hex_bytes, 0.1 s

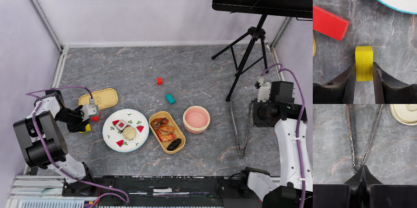R 348 812 379, 1 88 47, 100 0 -1, 0. L -347 941 426, 44 88 15, 32 1 -95, 24. Camera 969, -3 87 49, 100 3 0

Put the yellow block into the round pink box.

800800800800800800FFF84C7F877A81580580AFFF
